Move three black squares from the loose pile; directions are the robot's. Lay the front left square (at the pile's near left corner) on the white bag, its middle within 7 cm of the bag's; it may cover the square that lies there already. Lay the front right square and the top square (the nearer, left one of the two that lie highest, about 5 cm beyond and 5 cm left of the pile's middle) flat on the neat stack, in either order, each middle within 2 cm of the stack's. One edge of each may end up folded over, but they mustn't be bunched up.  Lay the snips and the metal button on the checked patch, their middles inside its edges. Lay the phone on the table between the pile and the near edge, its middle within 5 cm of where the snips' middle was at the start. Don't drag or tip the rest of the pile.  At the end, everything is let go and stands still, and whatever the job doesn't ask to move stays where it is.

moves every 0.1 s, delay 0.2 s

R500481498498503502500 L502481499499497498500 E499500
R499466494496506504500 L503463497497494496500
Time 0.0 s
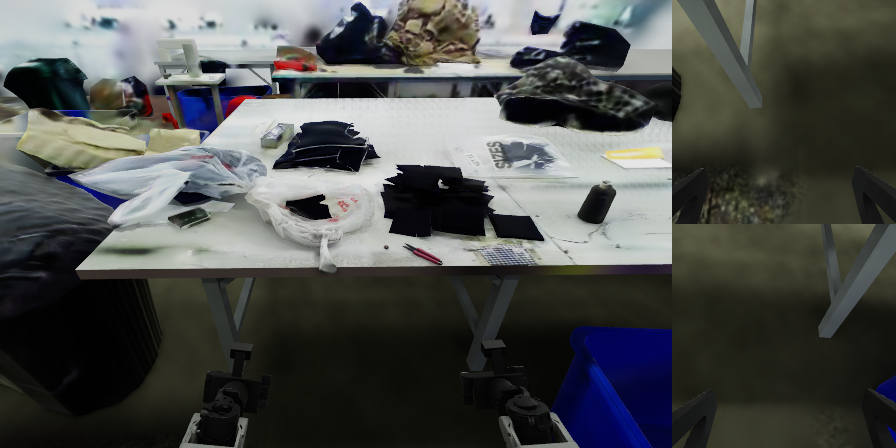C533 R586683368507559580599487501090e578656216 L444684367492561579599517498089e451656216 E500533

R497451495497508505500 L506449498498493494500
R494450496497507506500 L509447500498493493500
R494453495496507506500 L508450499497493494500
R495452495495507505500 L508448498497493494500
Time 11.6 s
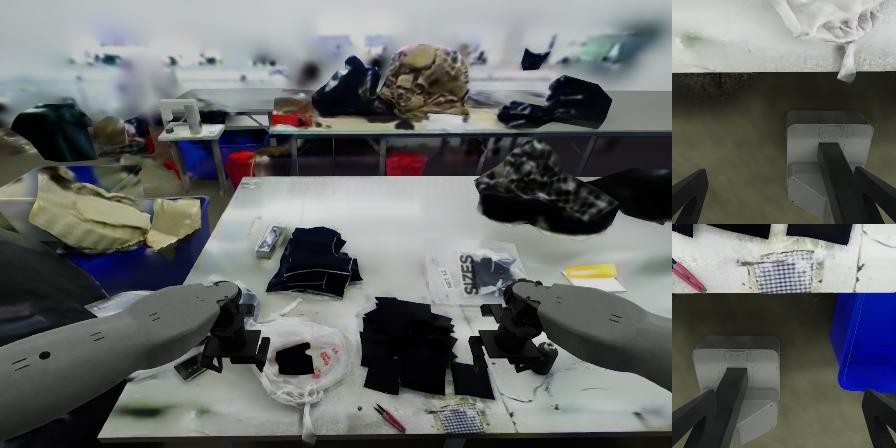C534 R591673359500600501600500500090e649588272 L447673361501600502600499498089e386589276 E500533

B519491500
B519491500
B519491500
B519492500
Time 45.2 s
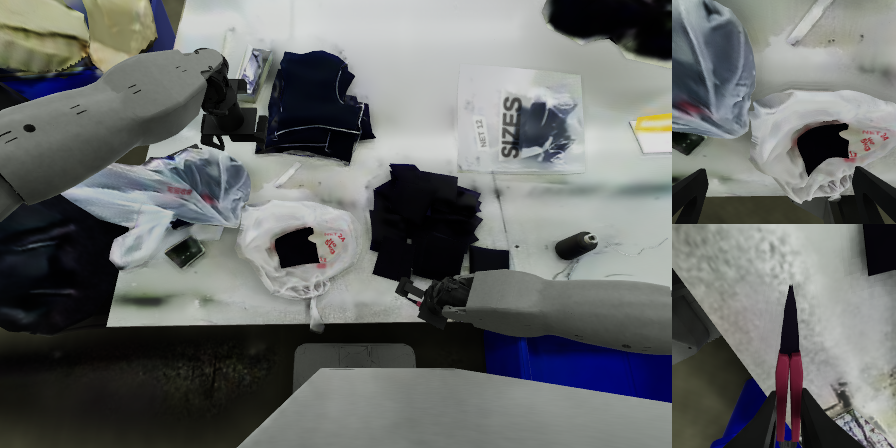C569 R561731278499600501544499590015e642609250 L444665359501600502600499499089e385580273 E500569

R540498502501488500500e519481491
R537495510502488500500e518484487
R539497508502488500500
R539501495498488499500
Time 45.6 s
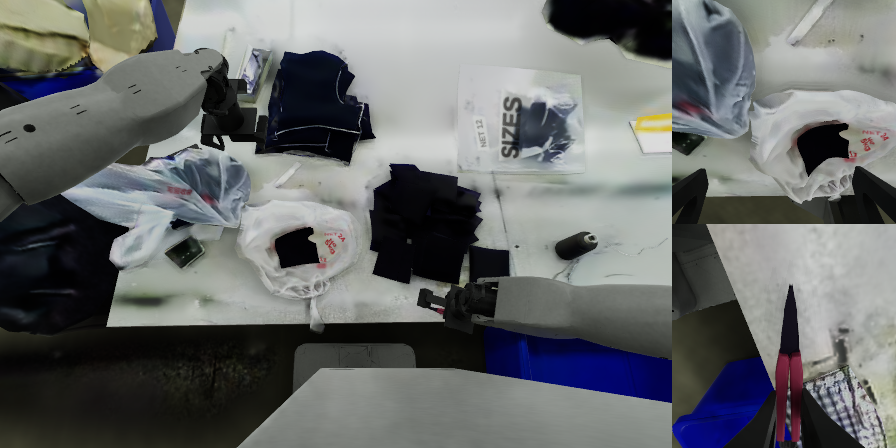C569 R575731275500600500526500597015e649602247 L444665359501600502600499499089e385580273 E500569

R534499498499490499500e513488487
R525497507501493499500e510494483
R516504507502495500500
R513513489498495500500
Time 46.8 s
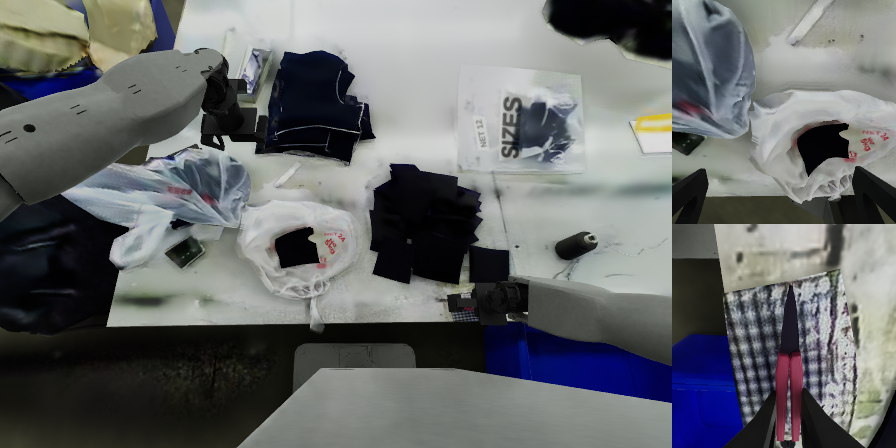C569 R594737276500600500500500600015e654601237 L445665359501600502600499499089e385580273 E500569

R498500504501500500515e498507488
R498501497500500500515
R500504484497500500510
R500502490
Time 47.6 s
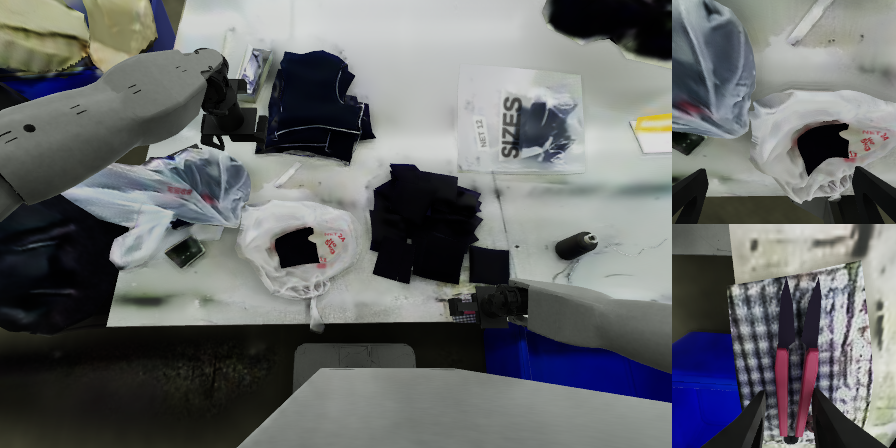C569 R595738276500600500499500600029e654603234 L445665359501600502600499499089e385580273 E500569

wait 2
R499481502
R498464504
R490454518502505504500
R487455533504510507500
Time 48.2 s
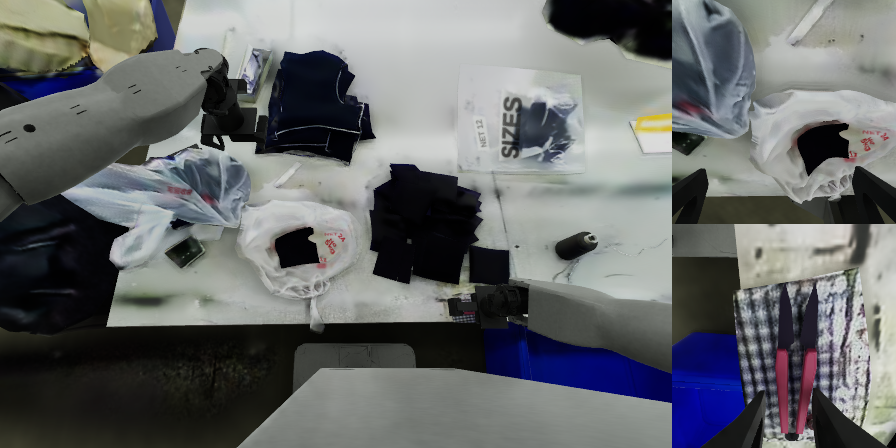C569 R593735275500600499499501600029e655601233 L445665359501600502600499499089e385580273 E500569

R481459538504511508500
R478462534503510508500
R474466535503510509500e499500500
R473469536503511509500e497504501
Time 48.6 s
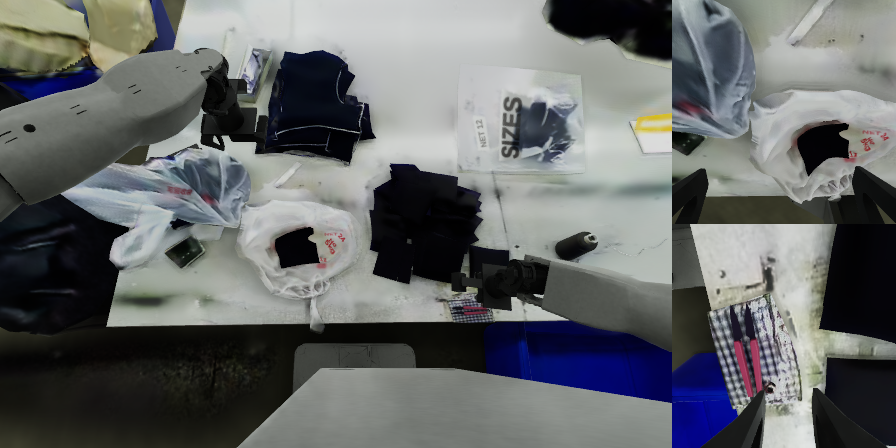C569 R588718287491600503512498599029e659595233 L445665359501600502600499499089e385580273 E500569

R476479531502509507500
R476489522500507506500
R476490523500506506500
R477490529502506505500
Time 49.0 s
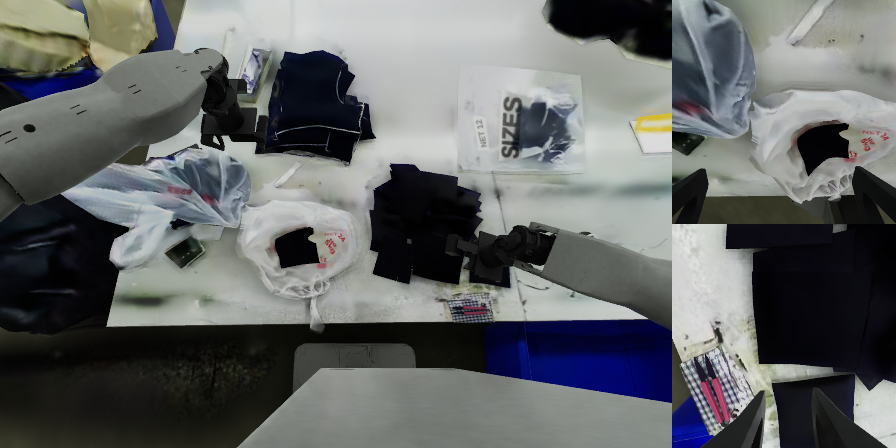C569 R578707302480598510526496596029e658596235 L445665359501600502600499499089e385580273 E500569

R479493531502506504500
R479495531502506505500
R476496531502506505500
R476496531502506505500
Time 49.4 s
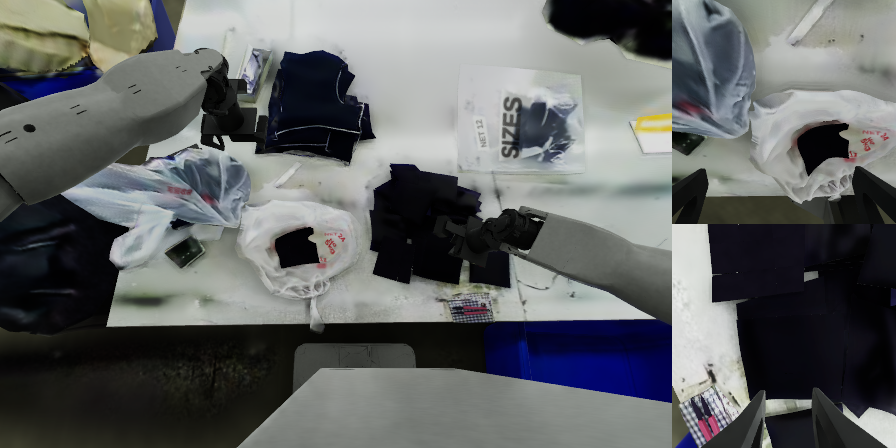C569 R570704312474596512534497594029e653601238 L444665359501600502600499499089e385580273 E500569

R476497531502506505500
R476496531502506505500
R476496531501506505500
R477496531501506505500
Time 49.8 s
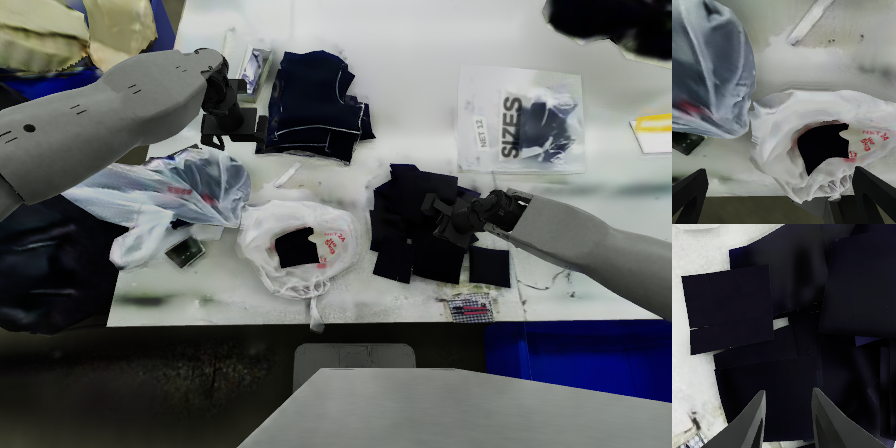C569 R562703324469593517542497591029e647607243 L444665359501600502600499499089e385580273 E500569

R480503528502506505500
R483508521502504504500
R487511515501503503500
R489509511500503502500
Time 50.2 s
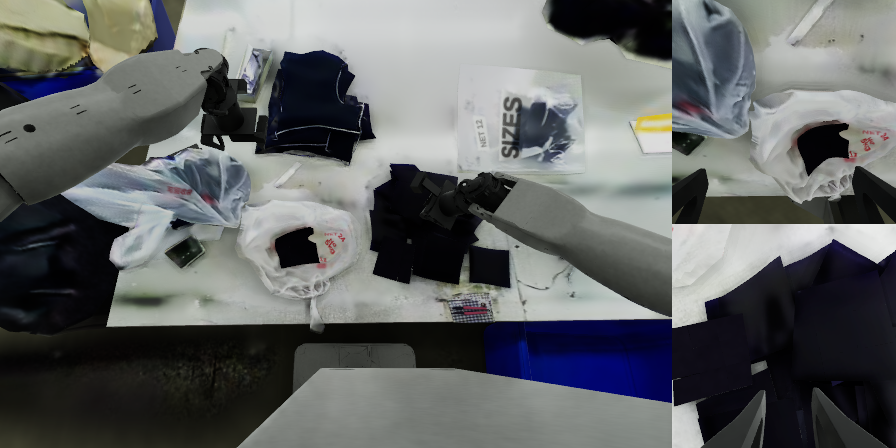C569 R555702336465591522550498587029e640612248 L444665359501600502600499499089e385580273 E500569

R491506509
R495506505e495500507
R498507502e498498506
R500507502
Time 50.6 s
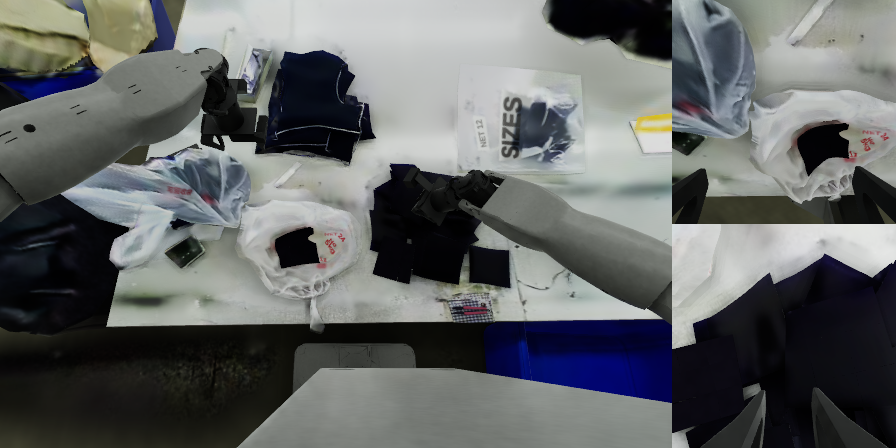C569 R551706340463590523553500585029e635616250 L444665359501600502600499499089e385580273 E500569

R501505503
R500505503
R498505501
R498504501
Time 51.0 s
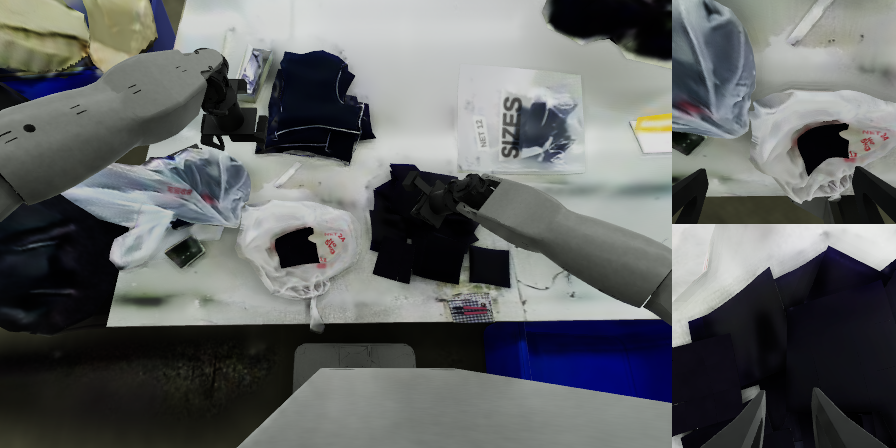C569 R551710340464590523553500585029e635616251 L445665359501600502600499499089e385580273 E500569

R499502501
hold
hold
hold
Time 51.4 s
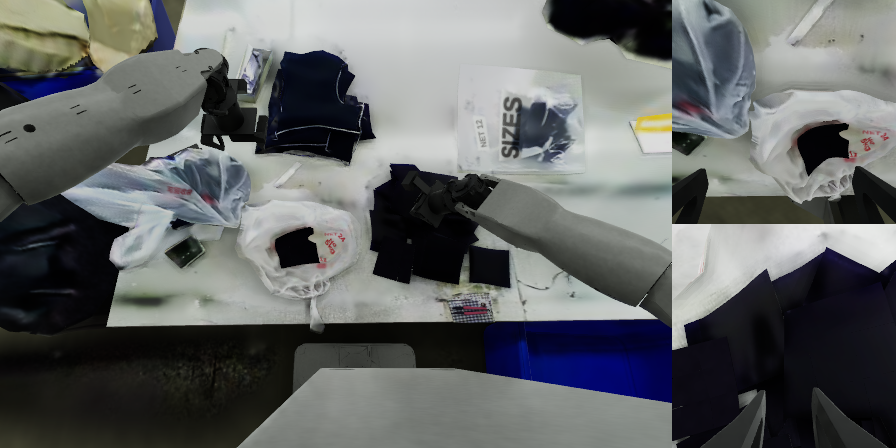C569 R551711340463590523553500585029e633616251 L445665359501600502600499499089e385580273 E500569

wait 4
R499511501
R499520503
R498523502
R495516502500499501500
R497512501
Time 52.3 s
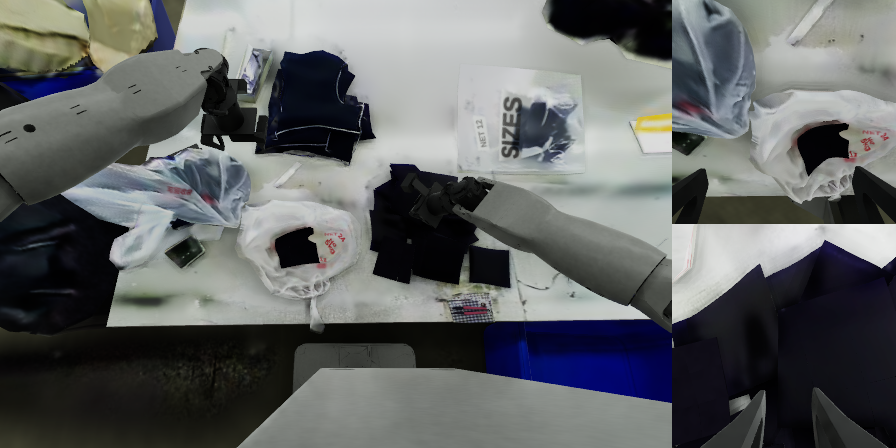C569 R551716341464590524553499585029e631618252 L445665359501600502600499499089e385580273 E500569

R500511500
R500509499
R499507499
R498503499
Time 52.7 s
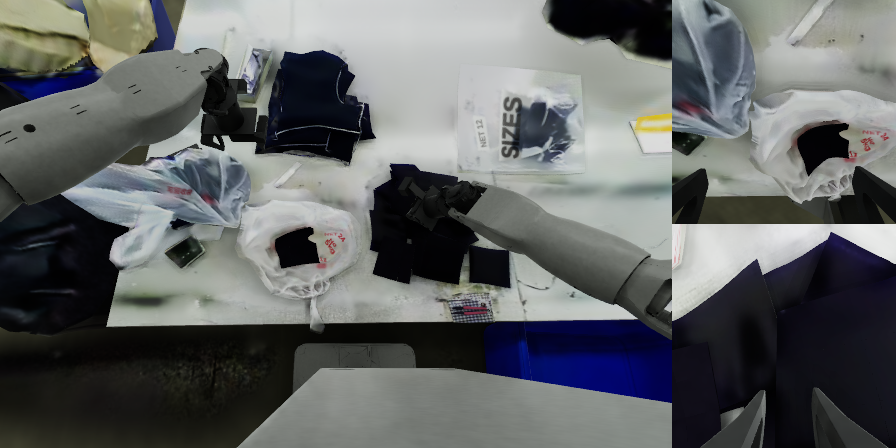C569 R551721342463590524553499585029e628620253 L445665359501600502600499499089e385580273 E500569

R499504499
R500506499
R500506499
R499504498
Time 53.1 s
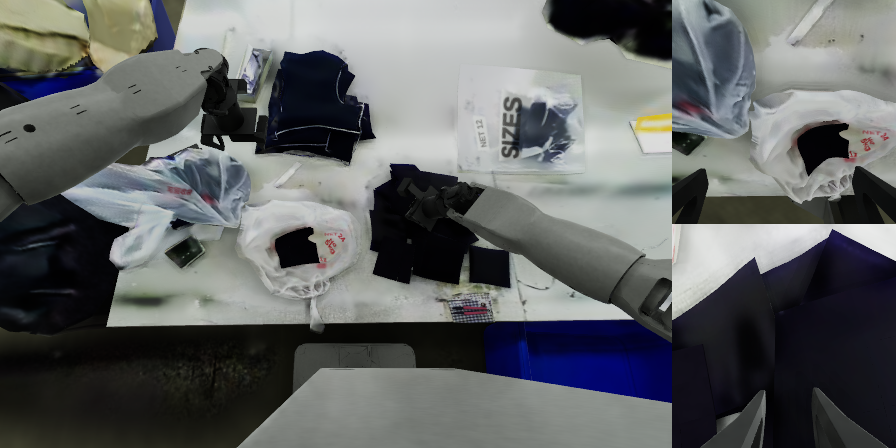C569 R550723343463590524553499585029e627621253 L445665359501600502600499499089e385580273 E500569

R499502498
R499501498499500500471
R500501498499500500471
R500500498499500500485
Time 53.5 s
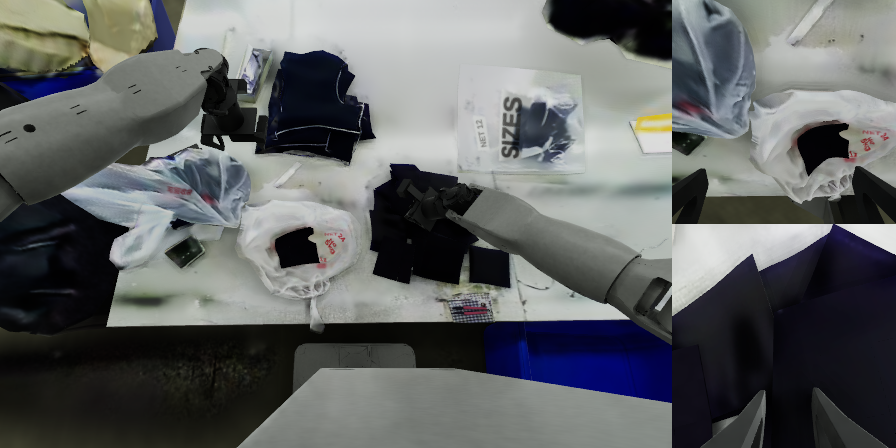C569 R550725343463590524553499585022e626621253 L445665359501600502600499499089e385580273 E500569

R500500498500500500492
R500500498500500500492
R500500498499500500492
hold
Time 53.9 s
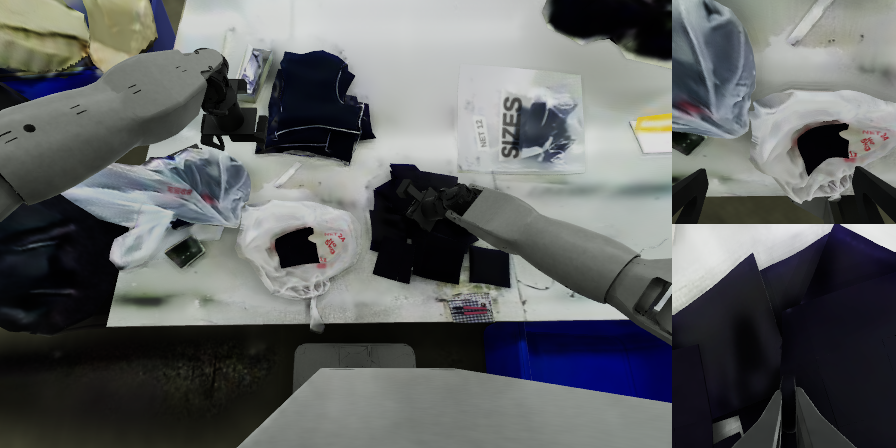C569 R550725342463590524553499585009e626621253 L445665359501600502600499499089e385580273 E500569

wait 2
R500498501
hold
R501492503498497495492
R501486505495494490492
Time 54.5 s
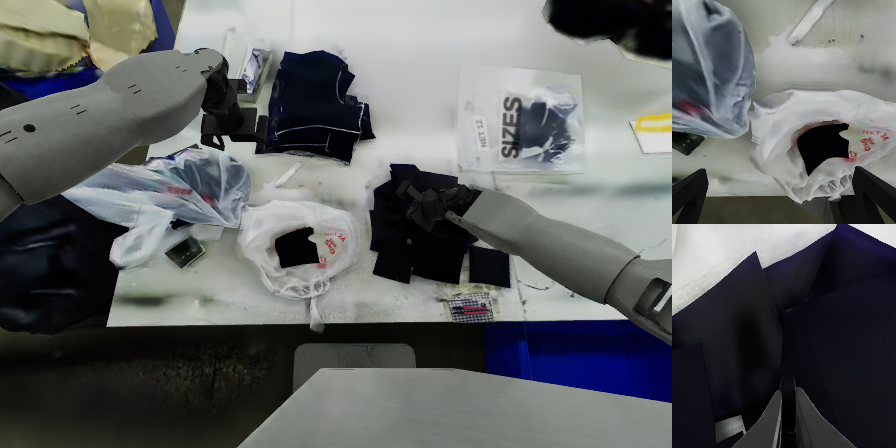C569 R550725342463590523553500585009e626621254 L445665359501600502600499499089e385580273 E500569

R501479510494493488492
R498472519496493489492
R499469521497492491492
R501468521498492493492
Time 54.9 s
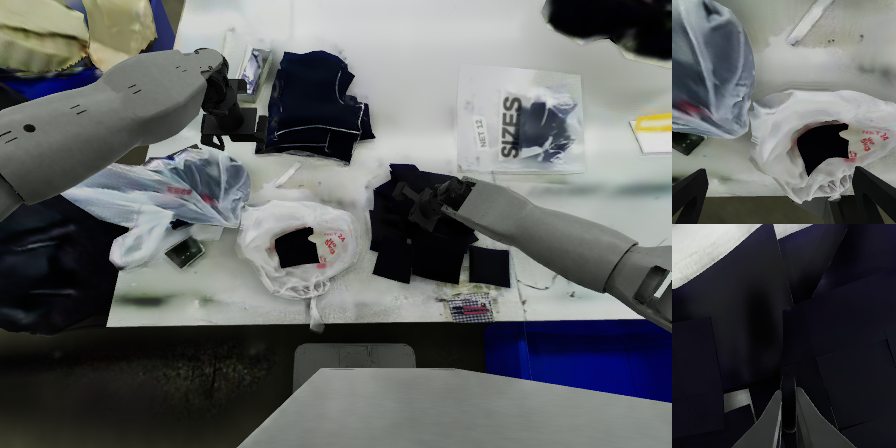C570 R551723339474596512546501589009e625618258 L444665357501600502600499499089e385580272 E500569

R504466524499493495492
R506465528500493496492
R507465532501493498492
R509467534501494498492
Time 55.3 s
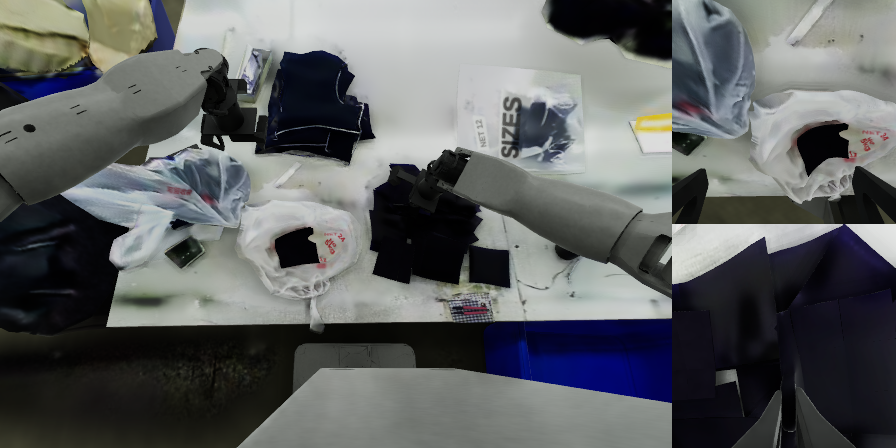C570 R551712346481598506535501594009e625611268 L444665357501600502600499499089e385580272 E500569

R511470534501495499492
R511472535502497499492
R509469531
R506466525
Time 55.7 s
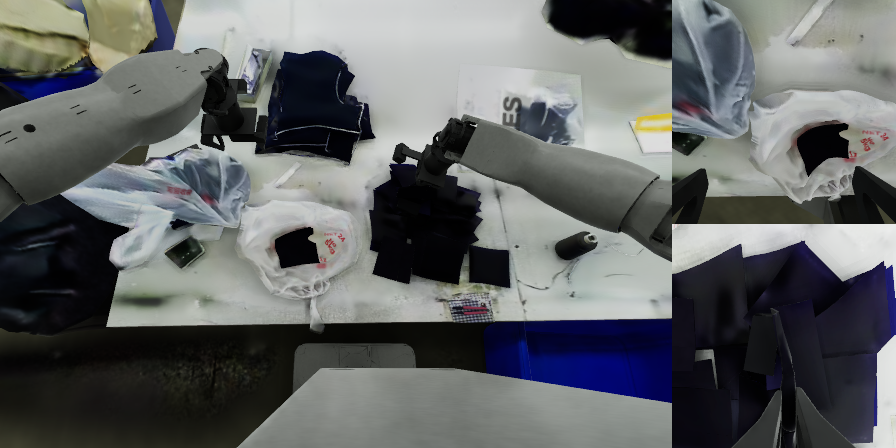C570 R554701357483599504528501596009e625603276 L444665357501600502600499499089e385580272 E500569

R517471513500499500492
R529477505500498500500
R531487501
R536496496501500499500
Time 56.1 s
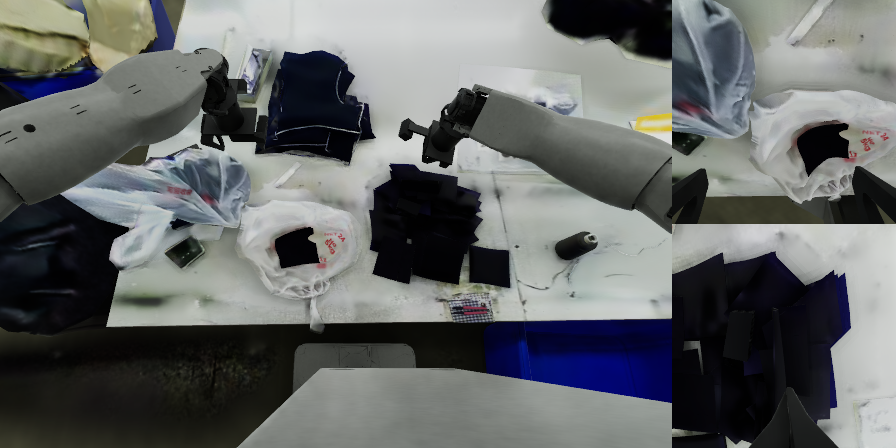C569 R557690365482598504526500597000e626597281 L444665359501600502600499499089e385580273 E500569

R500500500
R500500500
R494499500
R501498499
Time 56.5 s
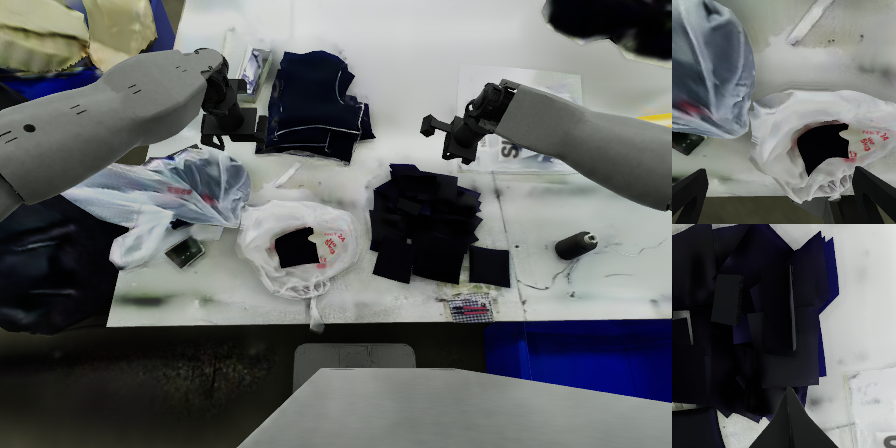C569 R567688366484599505526499596000e632594278 L445665359501600502600499499089e385580273 E500569

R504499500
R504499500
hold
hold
